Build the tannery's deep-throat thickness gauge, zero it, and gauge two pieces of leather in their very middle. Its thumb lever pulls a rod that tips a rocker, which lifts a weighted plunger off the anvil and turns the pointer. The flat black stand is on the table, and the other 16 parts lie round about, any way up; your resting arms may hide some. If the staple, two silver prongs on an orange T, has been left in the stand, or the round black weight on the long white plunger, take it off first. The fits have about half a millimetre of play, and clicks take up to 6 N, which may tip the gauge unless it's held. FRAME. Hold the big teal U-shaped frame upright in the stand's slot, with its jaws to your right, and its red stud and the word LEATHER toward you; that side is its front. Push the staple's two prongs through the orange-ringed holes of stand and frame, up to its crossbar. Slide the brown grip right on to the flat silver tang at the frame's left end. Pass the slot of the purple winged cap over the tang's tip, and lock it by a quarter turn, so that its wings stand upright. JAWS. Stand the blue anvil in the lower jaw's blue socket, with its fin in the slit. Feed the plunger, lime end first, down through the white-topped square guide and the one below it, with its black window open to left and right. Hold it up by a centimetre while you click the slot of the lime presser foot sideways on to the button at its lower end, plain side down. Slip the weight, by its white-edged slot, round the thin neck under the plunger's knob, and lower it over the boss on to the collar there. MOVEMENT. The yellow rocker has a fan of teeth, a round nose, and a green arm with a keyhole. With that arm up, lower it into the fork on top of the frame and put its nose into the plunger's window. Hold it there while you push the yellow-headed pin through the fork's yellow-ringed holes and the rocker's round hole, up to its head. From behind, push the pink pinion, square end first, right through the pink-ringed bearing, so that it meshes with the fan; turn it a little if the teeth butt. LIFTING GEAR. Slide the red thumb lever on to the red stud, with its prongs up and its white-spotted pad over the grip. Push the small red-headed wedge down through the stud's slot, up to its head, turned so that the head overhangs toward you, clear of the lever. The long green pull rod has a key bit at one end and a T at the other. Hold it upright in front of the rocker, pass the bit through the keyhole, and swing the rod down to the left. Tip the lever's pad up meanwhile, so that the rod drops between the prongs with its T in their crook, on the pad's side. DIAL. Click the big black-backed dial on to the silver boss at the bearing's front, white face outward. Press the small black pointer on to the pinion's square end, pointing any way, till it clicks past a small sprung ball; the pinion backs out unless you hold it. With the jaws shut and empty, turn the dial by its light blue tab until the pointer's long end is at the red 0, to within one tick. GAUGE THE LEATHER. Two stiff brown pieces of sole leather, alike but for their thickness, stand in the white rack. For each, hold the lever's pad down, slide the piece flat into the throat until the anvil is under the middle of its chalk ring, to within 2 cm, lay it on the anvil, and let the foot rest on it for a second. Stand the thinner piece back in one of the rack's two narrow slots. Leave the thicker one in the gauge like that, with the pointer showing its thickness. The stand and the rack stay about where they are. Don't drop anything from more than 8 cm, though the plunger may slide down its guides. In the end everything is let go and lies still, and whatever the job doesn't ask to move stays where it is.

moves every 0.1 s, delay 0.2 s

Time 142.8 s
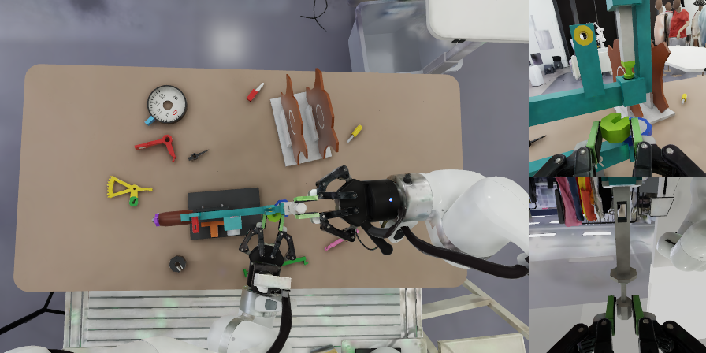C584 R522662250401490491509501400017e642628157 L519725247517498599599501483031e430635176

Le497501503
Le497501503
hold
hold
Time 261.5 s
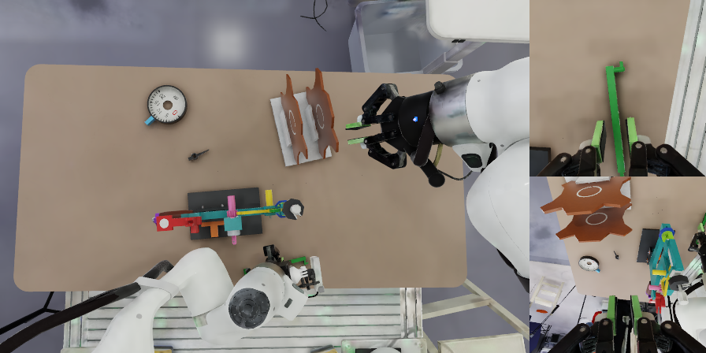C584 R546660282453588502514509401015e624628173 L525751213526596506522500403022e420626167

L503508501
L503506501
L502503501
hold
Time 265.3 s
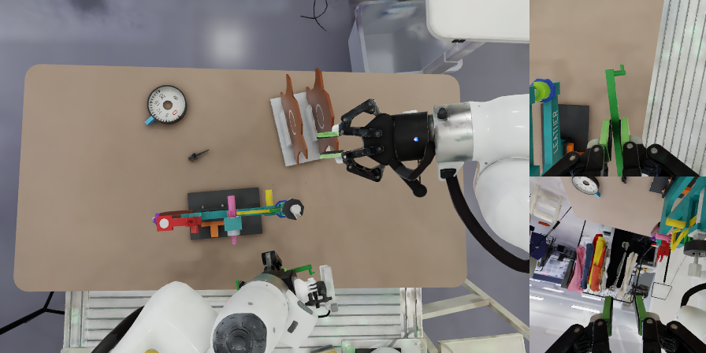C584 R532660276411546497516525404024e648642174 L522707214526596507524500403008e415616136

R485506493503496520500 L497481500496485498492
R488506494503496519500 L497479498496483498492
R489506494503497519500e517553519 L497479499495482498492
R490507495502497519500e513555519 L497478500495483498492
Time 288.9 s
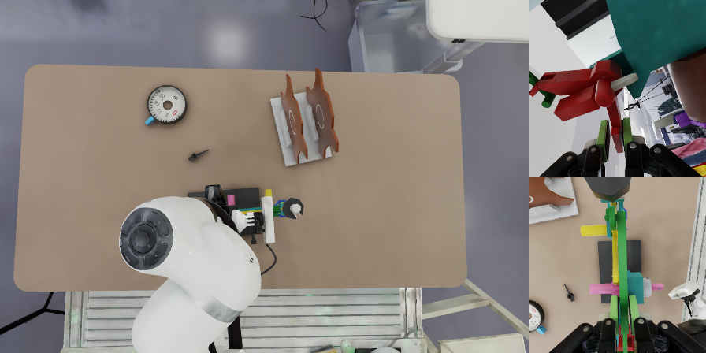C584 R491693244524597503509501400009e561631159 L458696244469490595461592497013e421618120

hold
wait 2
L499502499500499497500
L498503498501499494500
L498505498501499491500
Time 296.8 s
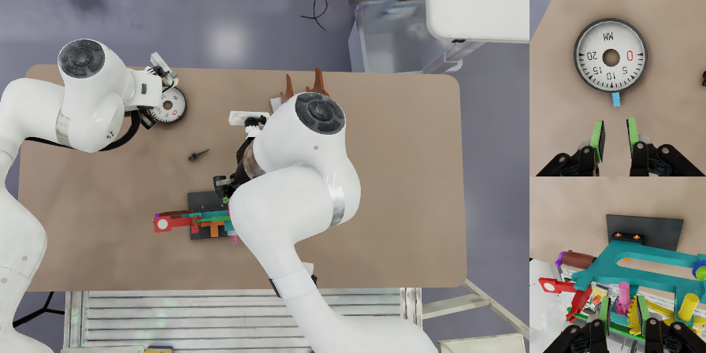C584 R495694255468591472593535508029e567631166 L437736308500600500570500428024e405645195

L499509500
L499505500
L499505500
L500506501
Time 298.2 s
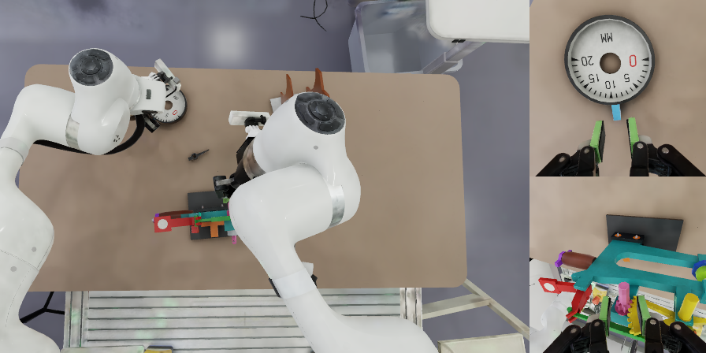C584 R495694255468591472593535508029e567631166 L437744308500600500570500428024e405647197

L500511501
L499508500
L500509500
L500510501
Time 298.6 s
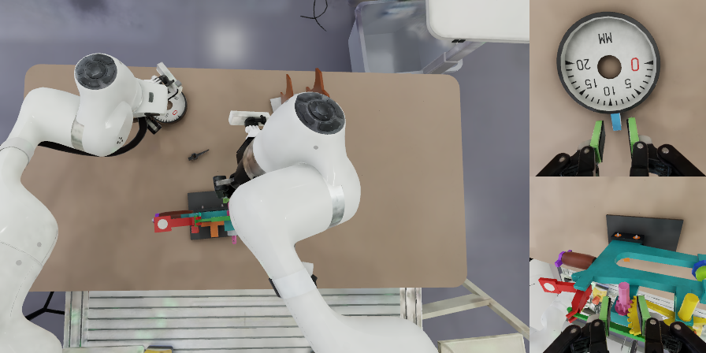C584 R495694255468591472593535508029e567631166 L437749308500600500570500428024e405649198

L500505501
L499504501
L499506500
L500508500
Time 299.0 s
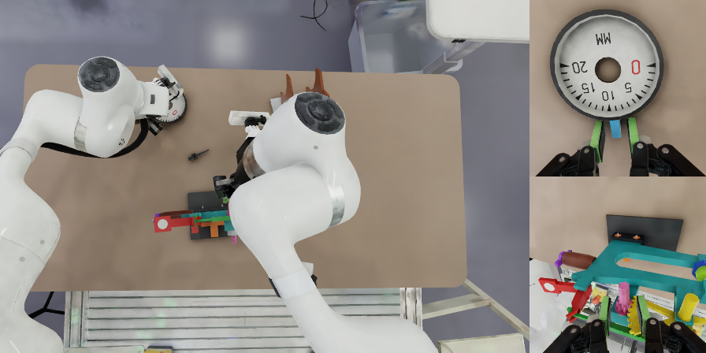C584 R495694255468591472593535508029e567631166 L437752308500600500570500428024e405650198

L500507501
L500502501
hold
L500500501500500501475
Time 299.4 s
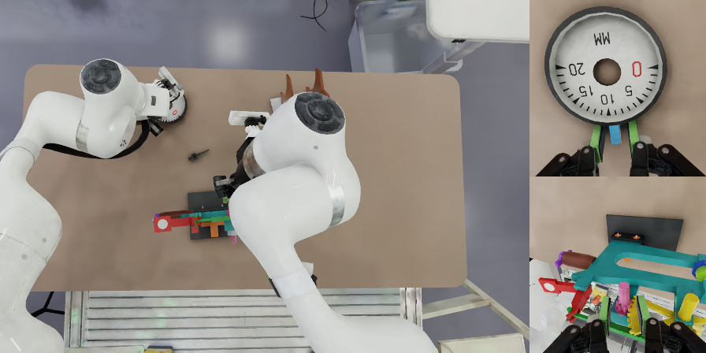C584 R495694255468591472593535508029e567631166 L437754308500600500570500428024e405650199

L500500500500500501475
L500500500500499500478
L499500500500500500486
L499501500500500500490
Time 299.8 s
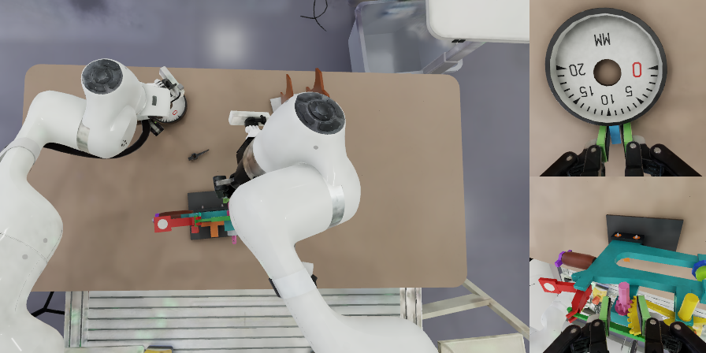C584 R495694255468591472593535508029e567631166 L438754308500600500570500429010e405650199

L500501500500500500490
L501500500500500500490
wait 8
L500492500
L500483500
L500469499
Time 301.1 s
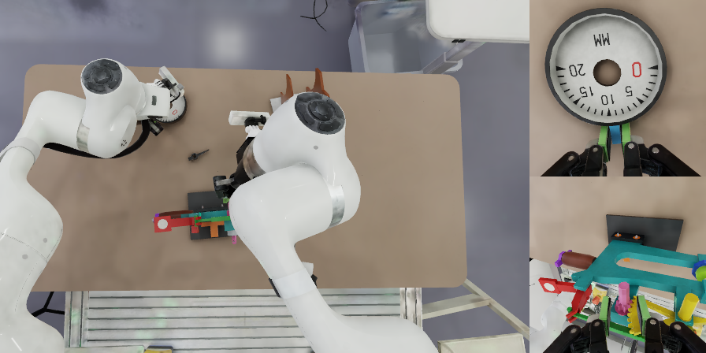C584 R495694255468591472593535508029e567631166 L437754308500600500570500429010e405650199

L500460498
L500452498
L499447499
L500445497
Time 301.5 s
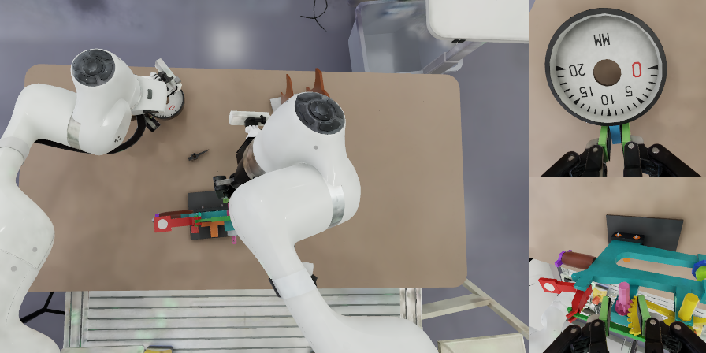C584 R495694255468591472593535508029e567631166 L437738308499600501570501429010e405646196

L501446494
L503450485
L503453478
L503461472
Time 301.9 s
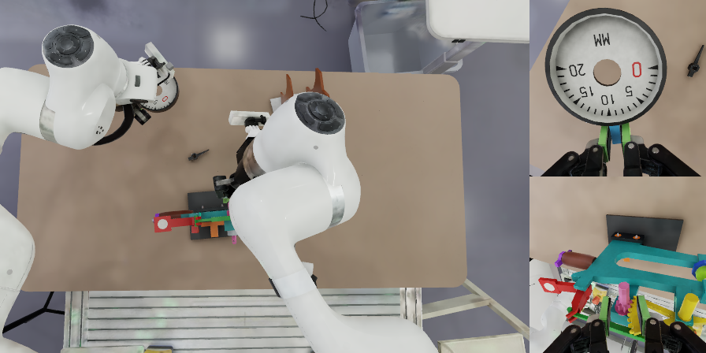C584 R495694255468591472593535508029e567631166 L438718307500600500570501429010e405641191

L503468470
L503480474502503503490
L502485479504506507490
L503486478507509510490
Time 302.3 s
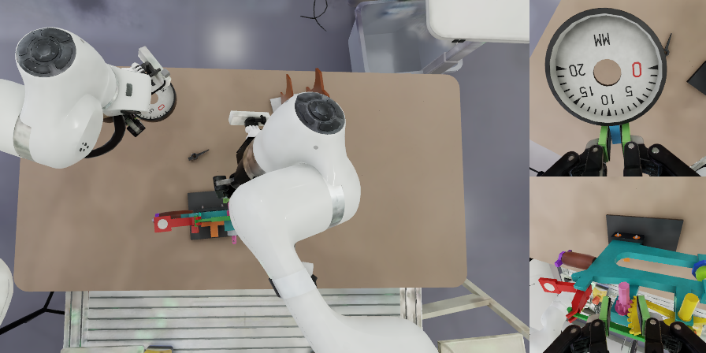C584 R495694255468591472593535508029e567631166 L439702297499600501569501428010e405632182

L503483474508511512490
L502482469509511513490
L502483469508511513490
L503486470508512512490
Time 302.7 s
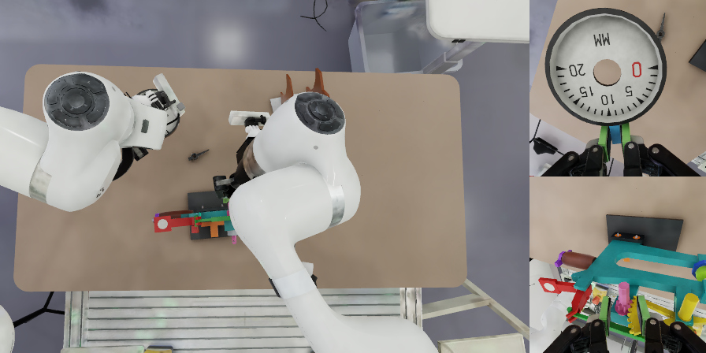C584 R495694255468591472593535508029e567631166 L441694285483598513555520419010e406623166

L502486470509512512490
L502486468509511513490
L502486467509511513490
L503487469509512513490
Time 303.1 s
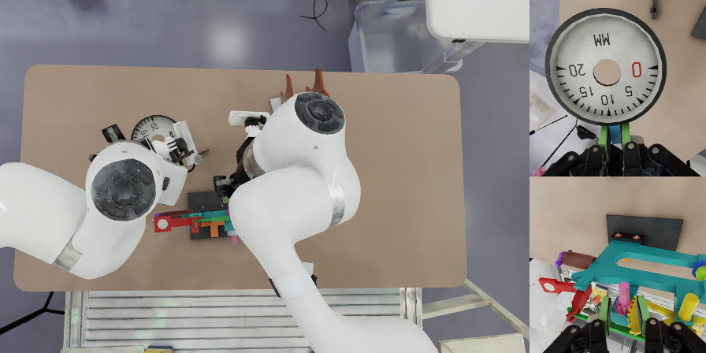C584 R495694255468591472593535508029e567631166 L443687273469591528534538414010e408617148

L502487469509512513490
L502487468508511513490
L503486468508511512490
L503486469509512512490
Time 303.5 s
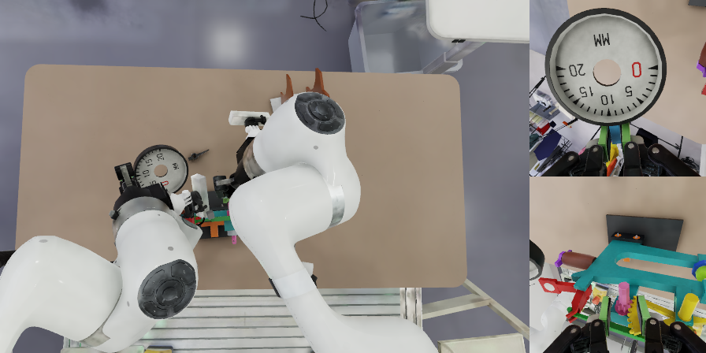C584 R495694255468591472593535508029e567631166 L445681260460580545511553416010e408616129

L503487468509512513490
L505488468509511513490
L506488469508511513490
L508490470508512513490
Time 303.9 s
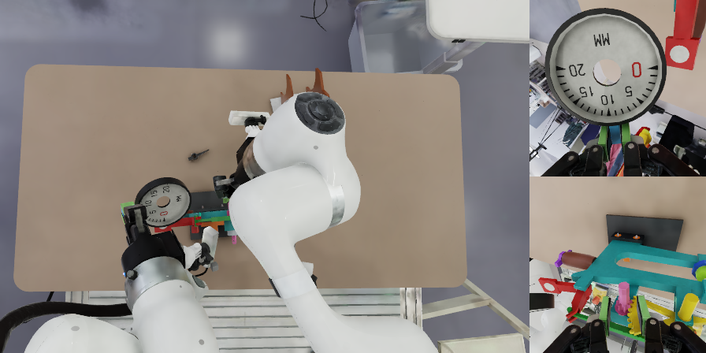C584 R495694255468591472593535508029e567631166 L447676249456567559489561422010e407617113

L509491469509512512490
L513493470509512512490
L514494471509511513490
L519498475509511513490
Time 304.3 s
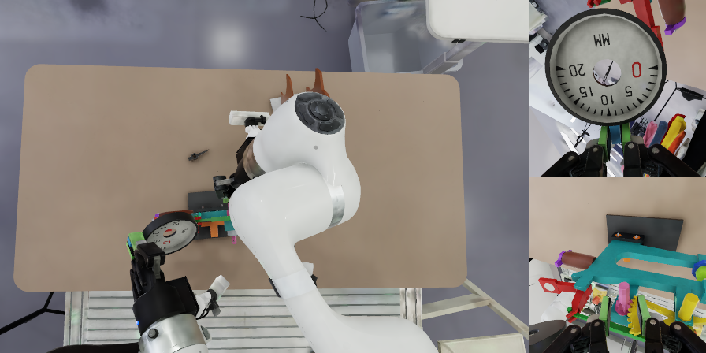C584 R495694255468591472593535508029e567631166 L453671234458549576461566436010e402623097

L522502477509511513490
L525508483508511512490
L527511488509511512490
L528514496509512512490
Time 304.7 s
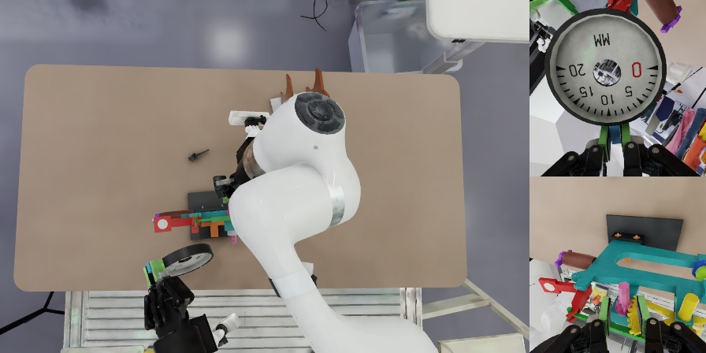C584 R495694255468591472593535508029e567631166 L464671224464532588439563452010e401626089

L529517500509512513490
L529518502508511512490
L529517502509511512490
L517509502506507507490
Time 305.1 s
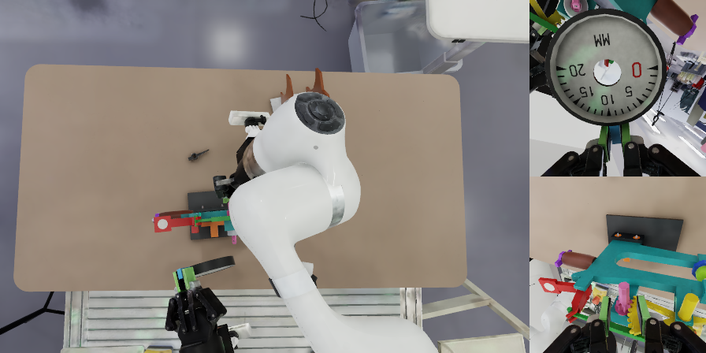C584 R495694255468591472593535508029e567631166 L476677223476516596421554472010e404627089

L513509502505505506490
L515508502504506507490
L517511501505507507490
L511508505504504505490
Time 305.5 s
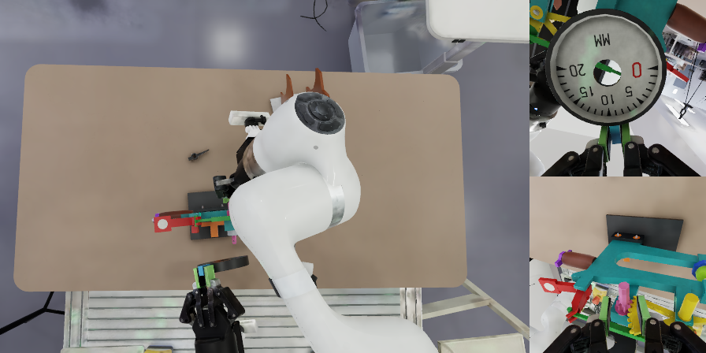C584 R495694255468591472593535508029e567631166 L485681223486506599413546485010e410626091

L509506507503503504490
L508505507502503503490
L505504506502502502490
L502502505
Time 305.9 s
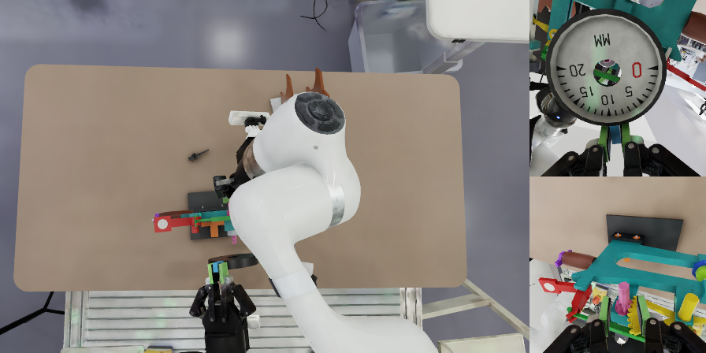C584 R495694255468591472593535508029e567631166 L489684225491501600409541491010e414626094

L500501507
L499501509
L499501509
L499501505
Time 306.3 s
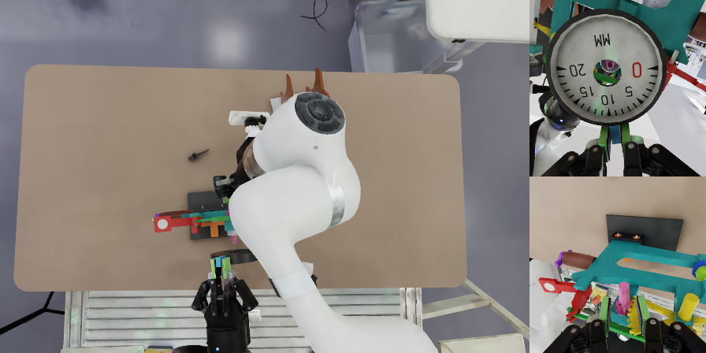C584 R495694255468591472593535508029e567631166 L489684228492500600409541492010e416625096

hold
hold
hold
hold
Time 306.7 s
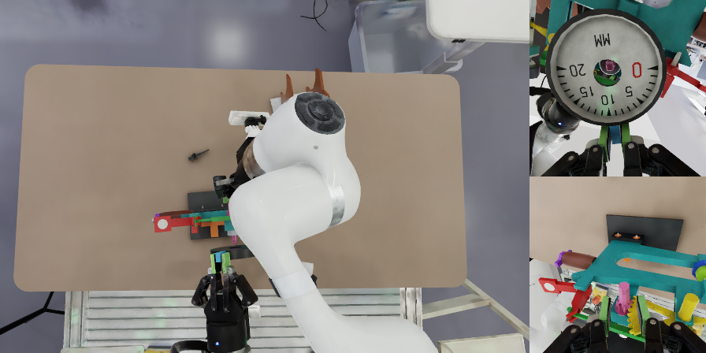C584 R495694255468591472593535508029e567631166 L489685229492500600409541492010e417625097

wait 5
R498505499 L500500504
R497510497 L500501506
R497510497500500499500 L500501506
R497508498 L501501505
R498506499 L501500505
R498507498 L501501506
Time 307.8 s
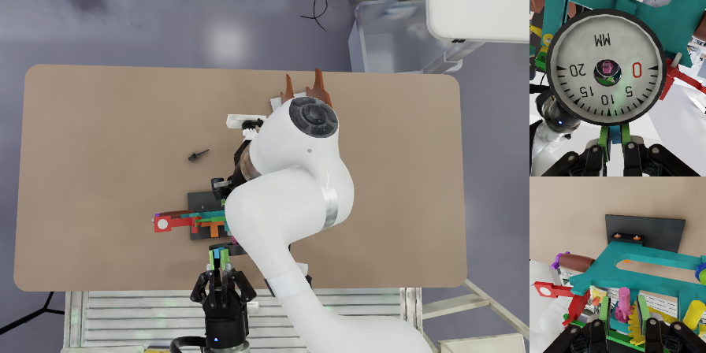C584 R494697254469591472593535508029e566631165 L489685231492500600409541492010e418624098

R499506498 L501502505
R499505498 L501501505
R499505498 L501501506
R498505497 L501501506
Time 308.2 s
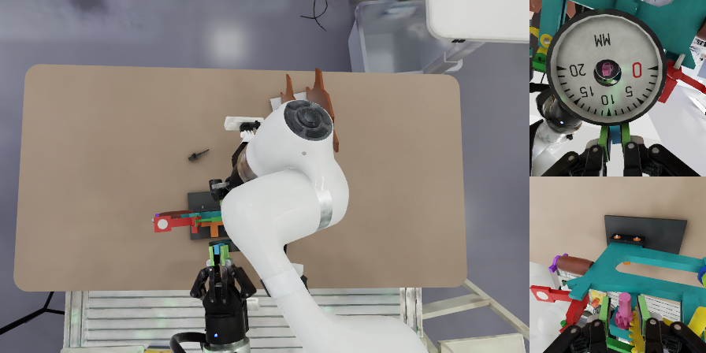C584 R493700254469591472594534508029e565632165 L489685233492500600409541492010e419624099

R499503498 L501501504
hold
R501500499500500500471
R500500499500500500471
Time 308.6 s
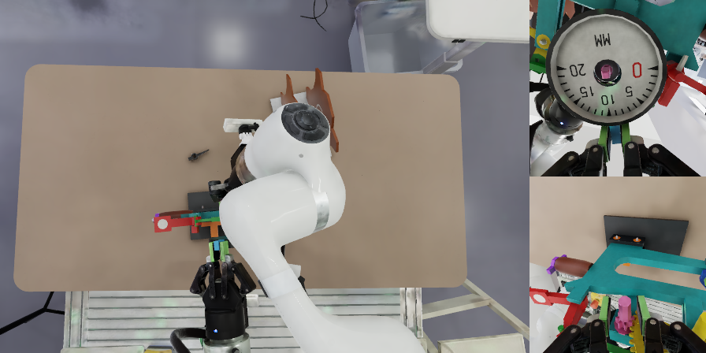C584 R493701253469591472594534508029e565632165 L488685234492500600409541492010e420624100

R500500499500500500474
R500500499500500500483
R500500500500500500486
R500500500500500500486
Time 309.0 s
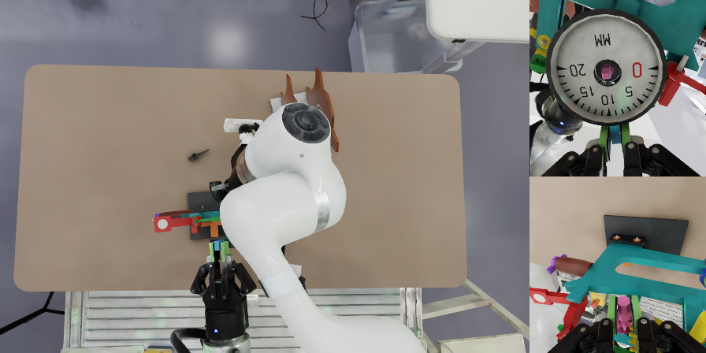C584 R493701253469591472594534508014e565631165 L489685234492500600409541493010e420623101

R500500500500500500486
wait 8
R500500499 L500500502
R500500498 L500500503499500500490
R500500498 L500500506
R500500498 L500500508
L500501508
R500500497 L499501509
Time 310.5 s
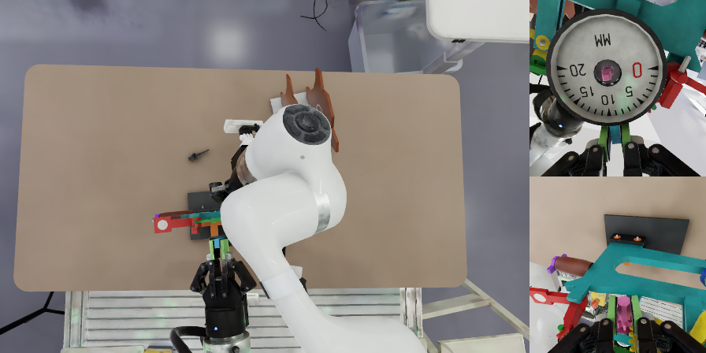C584 R493701253469591472594534508014e566631164 L489685236492501600409541492010e420623102

R500500497 L499500506
L500500502
R500500497
R500500497
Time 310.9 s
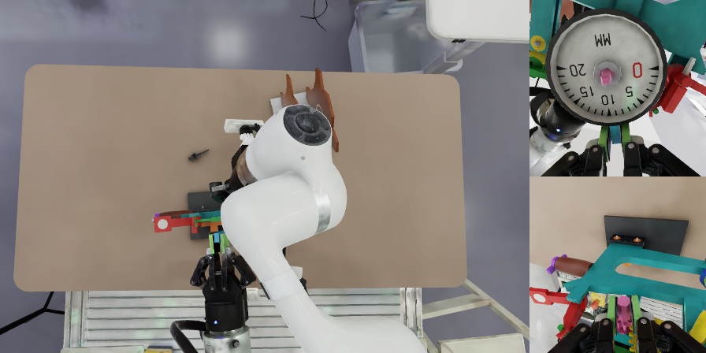C584 R493701253469591472594534508014e566631164 L488685238492501600409541492010e420622104

R500500498
R500500498
R500500498
R500500498
R500500498
R500500498
R500500498
R500500498
R500500498
R500500499 L499501501500500500514
R500500500 L499501501500500500511
L499501501500500500511
R500500502 L501500498
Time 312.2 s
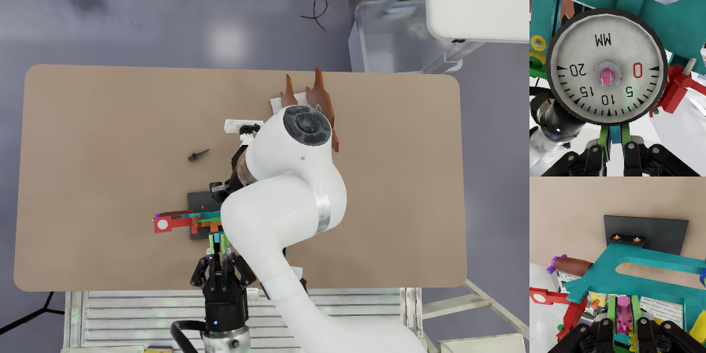C584 R493701252469591471594534508014e566631164 L488685239492501600409541492017e421623104

R500500502 L502499497
R500500502
R500500502
R500500502
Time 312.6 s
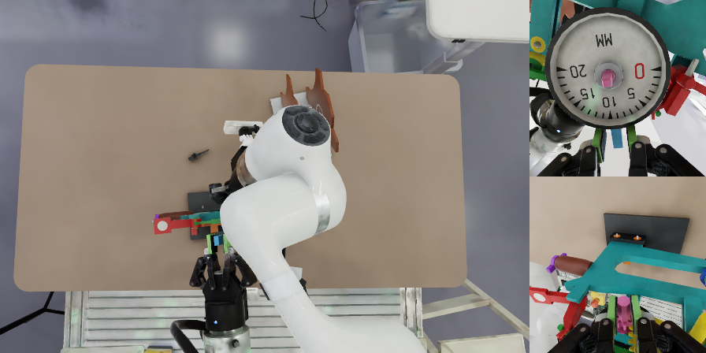C584 R493701252469591471594534508014e566631164 L489685238492501600409541492022e421623104

hold
hold
hold
hold
